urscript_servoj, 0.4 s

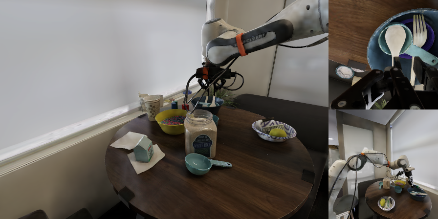R joints 5 26 -11 -80 -12 114 64, 725 -113 122, 14 -27 -95, 90 43 0, 26. Camera 293 622 393, 68 -62 -38, -70 -71 -8
servoj([0.0807, 0.4497, -0.1920, -1.3889, -0.2163, 1.9882, 1.1184])
rq_move(182)

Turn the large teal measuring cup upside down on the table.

servoj([0.1271, 0.3779, -0.1635, -1.4569, -0.1664, 1.9140, 1.1950])
rq_move(129)
